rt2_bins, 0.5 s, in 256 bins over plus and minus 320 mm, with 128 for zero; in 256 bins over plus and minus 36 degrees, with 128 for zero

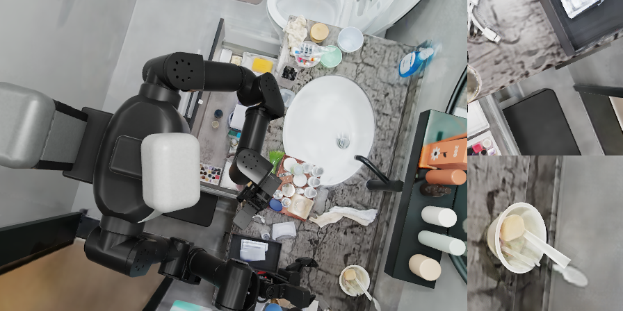R 596 -244 556, 82 9 -56, 13 -99 2, 92. L 303 -67 483, -15 -31 -94, -91 41 1, 34. Camera 234 12 1630, -2 7 -100, 97 26 0

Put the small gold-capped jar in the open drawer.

0 128 128 128 128 128 128 0 94 171 120 127 129 145 198
